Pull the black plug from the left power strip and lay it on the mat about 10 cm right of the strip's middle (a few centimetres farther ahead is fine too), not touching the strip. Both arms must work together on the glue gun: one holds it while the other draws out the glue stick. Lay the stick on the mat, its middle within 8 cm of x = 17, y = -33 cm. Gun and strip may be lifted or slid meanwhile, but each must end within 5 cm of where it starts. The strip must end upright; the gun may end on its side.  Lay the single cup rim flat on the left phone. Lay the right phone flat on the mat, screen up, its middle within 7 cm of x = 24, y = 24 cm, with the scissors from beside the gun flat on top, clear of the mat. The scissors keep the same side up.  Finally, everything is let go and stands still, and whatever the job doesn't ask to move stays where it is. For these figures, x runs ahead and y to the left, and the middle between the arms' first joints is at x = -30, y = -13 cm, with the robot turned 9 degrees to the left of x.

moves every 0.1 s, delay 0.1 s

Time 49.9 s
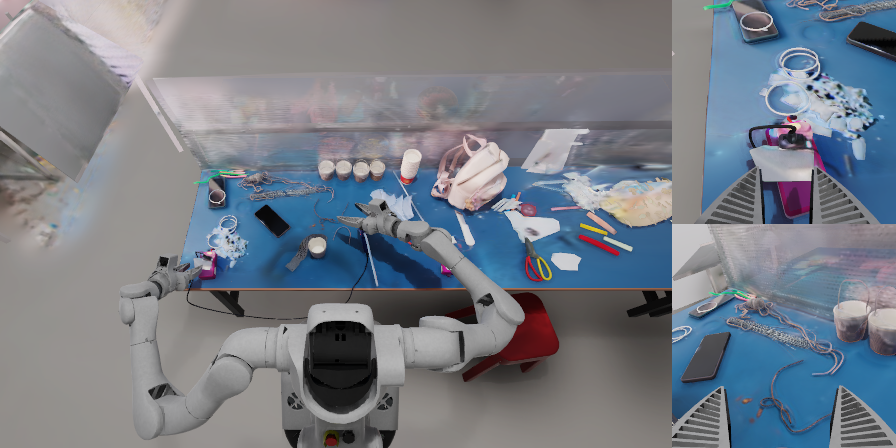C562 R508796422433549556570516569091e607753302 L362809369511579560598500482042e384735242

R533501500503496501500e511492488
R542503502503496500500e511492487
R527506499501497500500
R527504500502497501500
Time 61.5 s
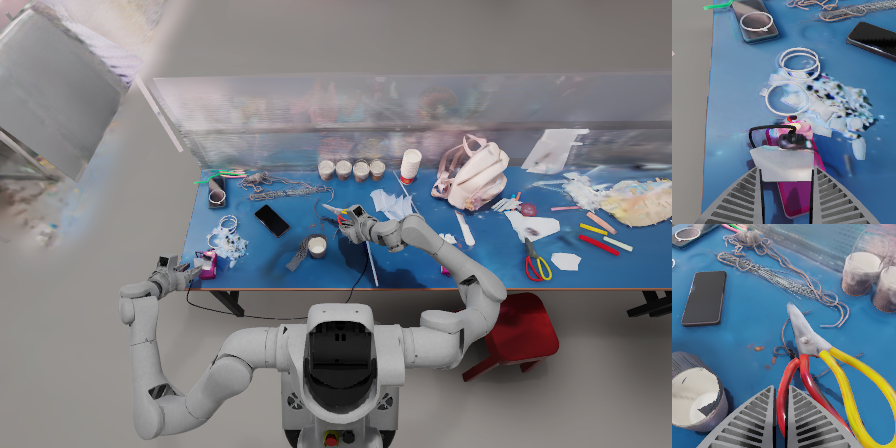C562 R501796407457575551576499565009e596752321 L362809369511579560598500482042e384735242

R467496506500498501493e482497520
R459496505500497501493e479495523
R475492508
R473493507
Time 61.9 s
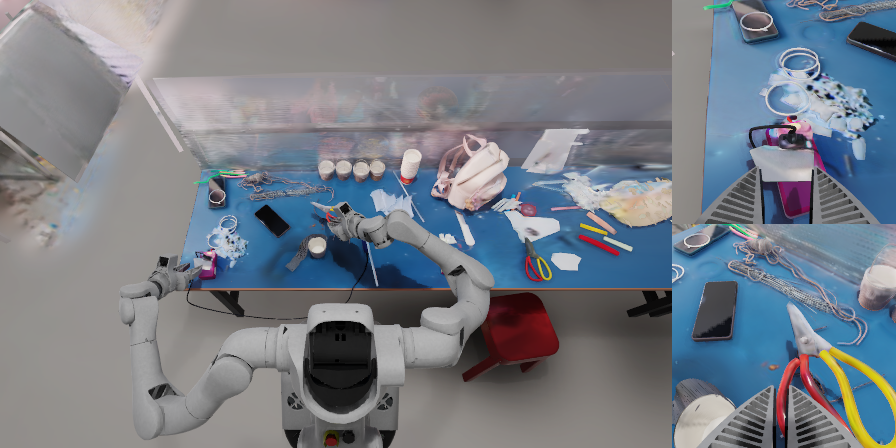C562 R489796410456574551575499566009e588752328 L362809369511579560598500482042e384735242

R467499506
R459499505500498501493e475495519
R473497504e489491515
R475494509
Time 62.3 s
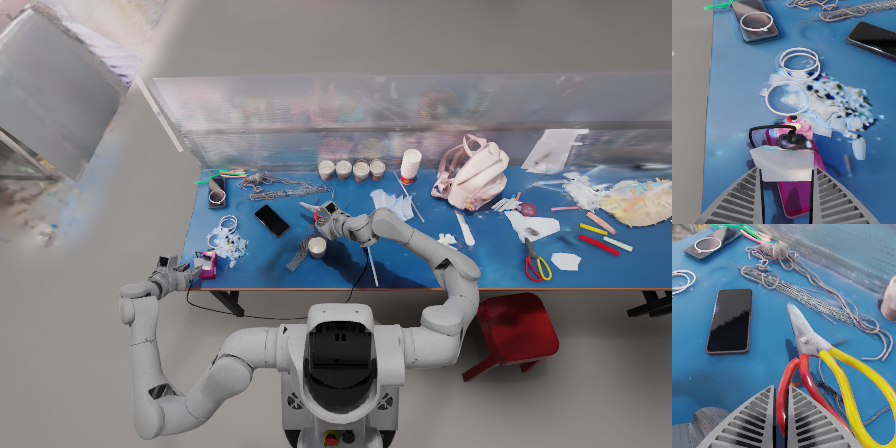C562 R477797411455575549574499568009e580752333 L362809369511579560598500482042e384735242

R469499508
R461502506500499501493
R474499505
R474499505
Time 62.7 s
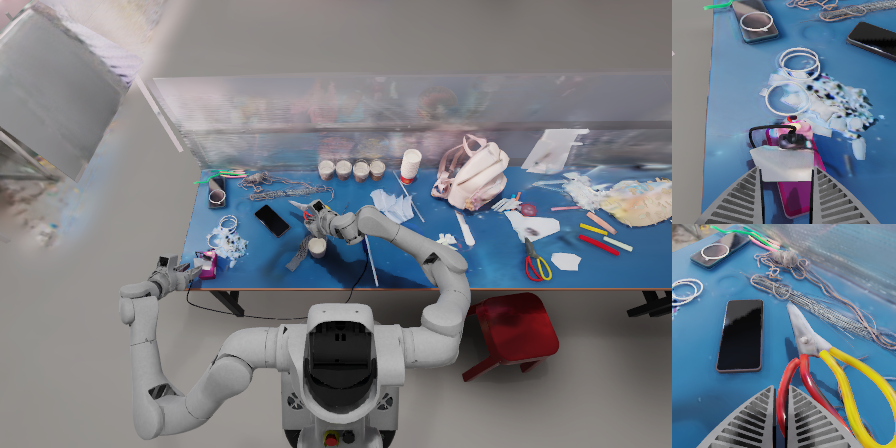C562 R466798412455574549573500568009e572751337 L362809369511579560598500482042e384735242

R468503506
R460503505501499500493
R473499504
R473499503
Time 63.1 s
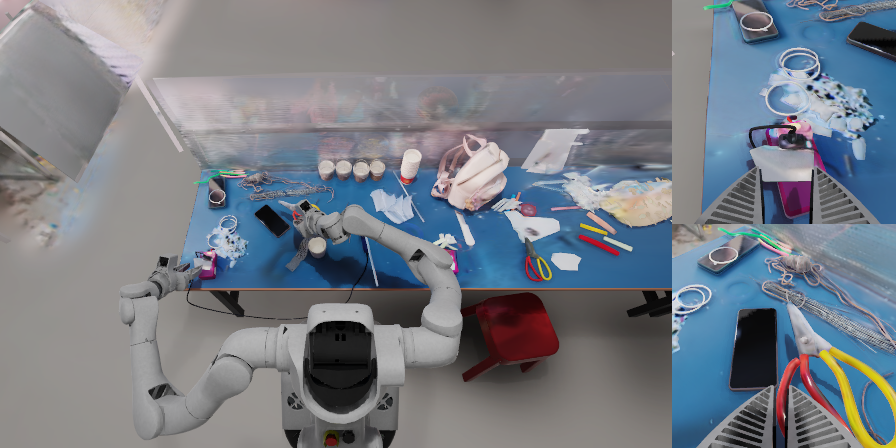C562 R456801414455575549573499568009e563751339 L362809369511579560598500482042e384735242

R468503505500499501493
R461504504
R475500505
R475504503502499501493
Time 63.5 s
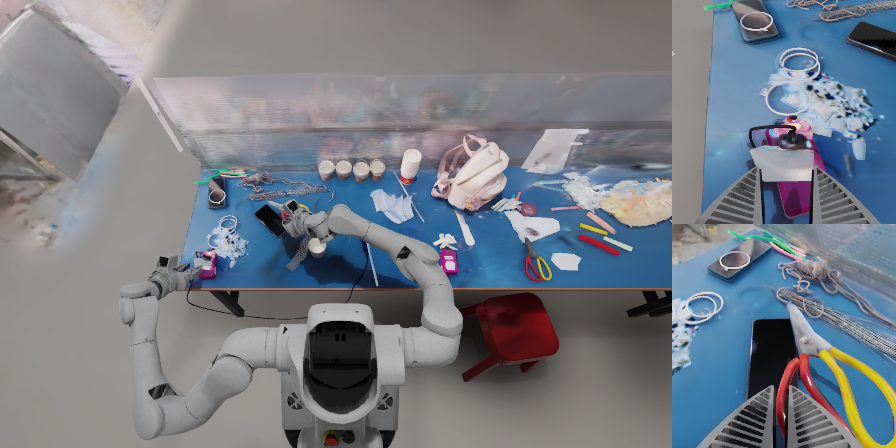C562 R445803415454575548572500569009e554750340 L362809369511579560598500482042e384735242

R471512505
R468514502501499502493
R472517503503500503493
R477523502504500504493e487512486
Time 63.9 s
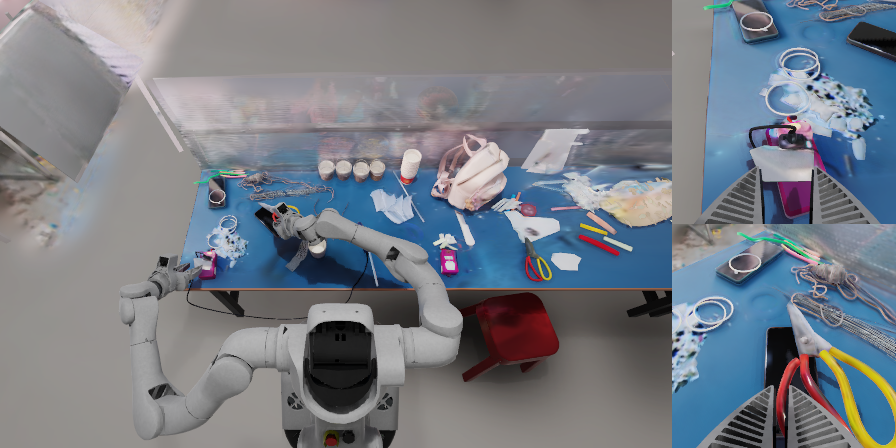C562 R435808416452573550572499570009e547751339 L362809369511579560598500482042e384735242

R481526499502500504493
R486521497
R489516499501500502493
R490513500
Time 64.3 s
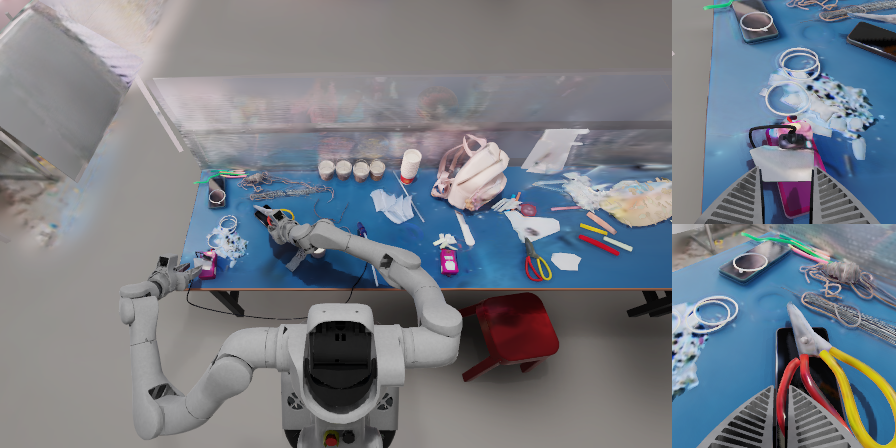C562 R428817417450569552572499570009e543754335 L362809369511579560598500482042e384735242

R492513499501500501493
R493509500502500501493
R494508500
R495507499
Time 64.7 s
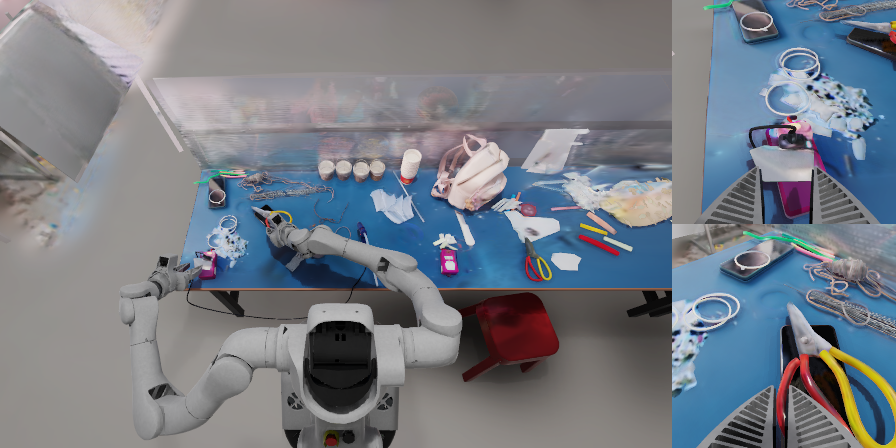C562 R426822417449567554572499570009e542756333 L362809369511579560598500482042e384735242

R497505500
R498505500
R499506500
R498506499
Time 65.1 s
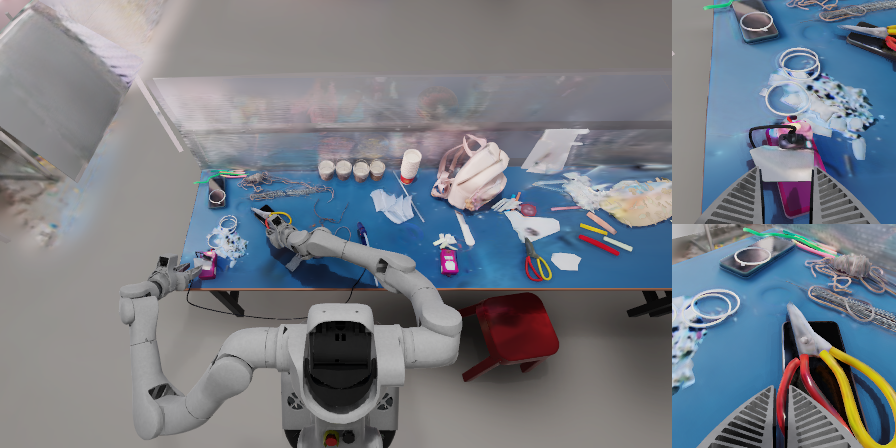C562 R425824417449567554572499570009e541756332 L362809369511579560598500482042e384735242

R498504499
hold
hold
hold
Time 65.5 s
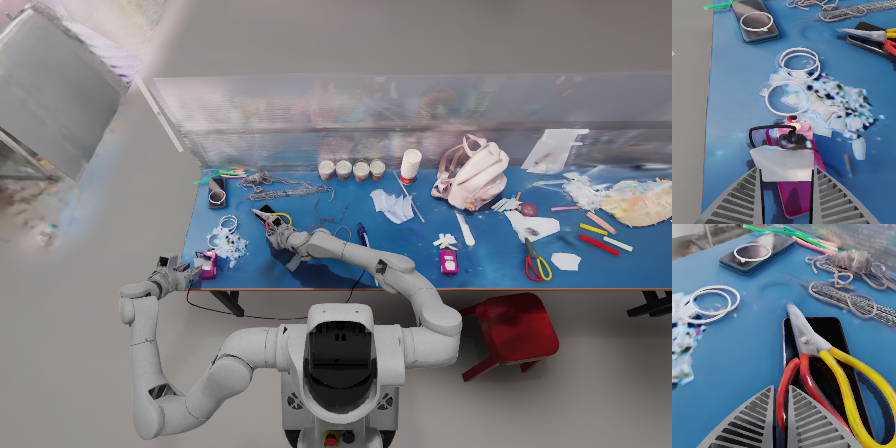C562 R425825417449567554572499570009e541756332 L362809369511579560598500482042e384736242

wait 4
R501493499500500501514 L502504506500498499505
R502486499500500501509 L503508512500497499505
R500484494500499501507 L505510515500497499500
R497486489 L505510516500497499500
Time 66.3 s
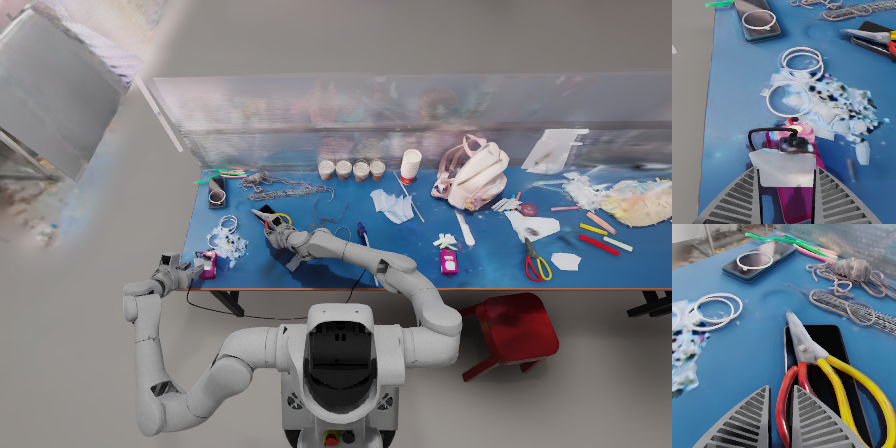C562 R425821416448566554571499570017e543757332 L362812372509579560599500485046e384738245

R490489480501496503500 L505508514
R483494471502493504500 L505506513501498500500
R483499470502493504500 L504506511501498500500
R482498471503494504500 L504506510500498499500
